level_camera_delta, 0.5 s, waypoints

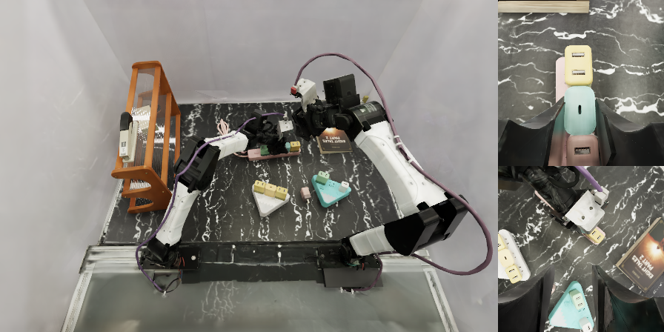R 156 564 474, -46 67 58, 69 -14 71, 42. L 136 789 556, 90 42 9, 10 0 -99, 27. Camera 845, -2 86 51, 100 3 0

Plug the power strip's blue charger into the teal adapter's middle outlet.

R500500500500500500501 L495501501498499502473
